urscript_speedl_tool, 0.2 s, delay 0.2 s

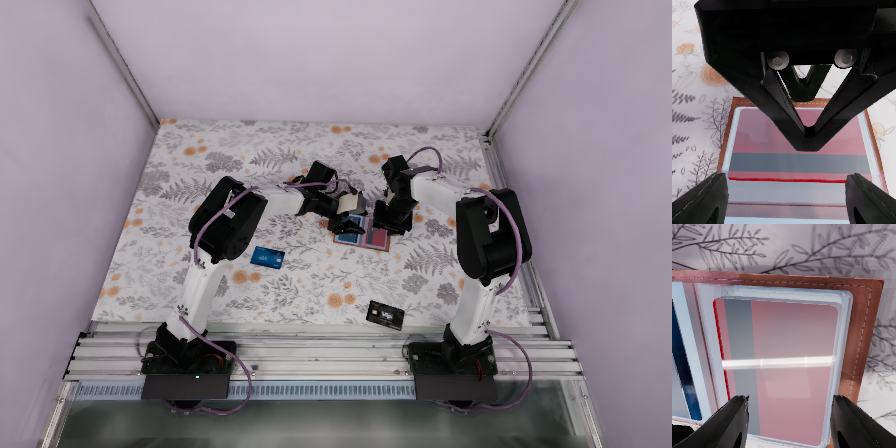R 163 817 446, -20 98 1, 97 19 -16, 41. L 108 810 467, 87 47 -13, -15 1 -99, 58. Camera 850, 4 87 49, 100 -4 0

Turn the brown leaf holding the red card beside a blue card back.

speedl(in_tool([0.005, 0.002, -0.002, 0.00, 0.00, 0.00]), a=5) # right
rq_move(140) # right
speedl(in_tool([-0.009, -0.001, 0.005, 0.00, 0.00, -0.02]), a=5) # left
rq_move(97) # left
